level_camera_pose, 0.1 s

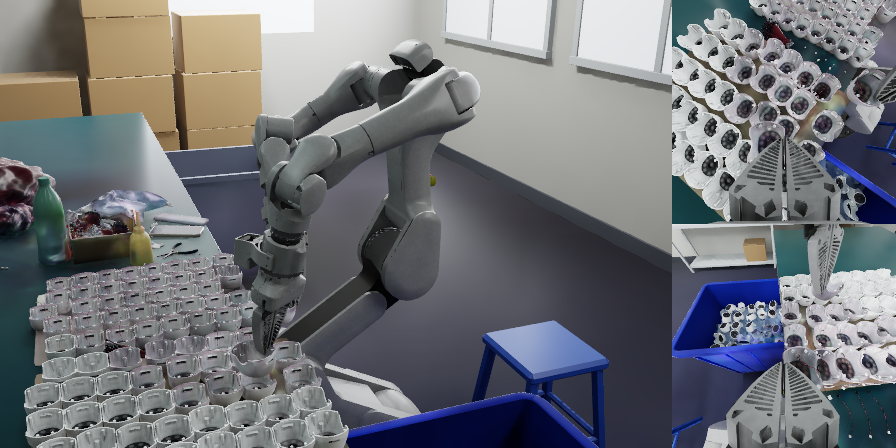R -93 701 1427, 15 82 -55, -97 0 -25, 3. L -134 685 1209, -20 97 14, 58 0 81, 3. Base. Camera 847, 0 34 94, 100 0 0
R477675607515582445403500475003 L466671552480597514558500581003 B500500500

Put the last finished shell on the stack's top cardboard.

R477675606515582445403500475000 L466671552480597514558500581000
